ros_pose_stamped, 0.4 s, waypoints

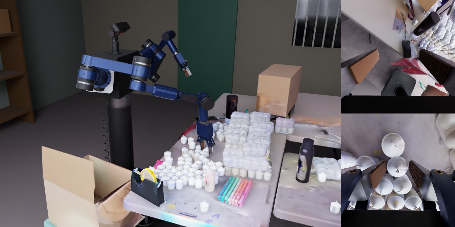R 568 -145 34, 7 16 -98, 90 -44 -1, 46. L 273 485 298, 55 0 -83, 47 -83 31, 75. Camera 932 -1742 847, -32 88 -34, 94 34 0
right_pose: {position: {x: 0.5682, y: -0.1453, z: 0.0345}, orientation: {x: -0.845, y: -0.528, z: -0.072, w: 0.049}}
right_gripper: {position: 0.0460}
left_pose: {position: {x: 0.2731, y: 0.4848, z: 0.2981}, orientation: {x: 0.915, y: 0.283, z: 0.276, w: 0.086}}
left_gripper: {position: 0.0751}

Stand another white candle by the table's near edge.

right_pose: {position: {x: 0.5684, y: -0.1453, z: 0.0327}, orientation: {x: -0.845, y: -0.528, z: -0.072, w: 0.049}}
right_gripper: {position: 0.0253}
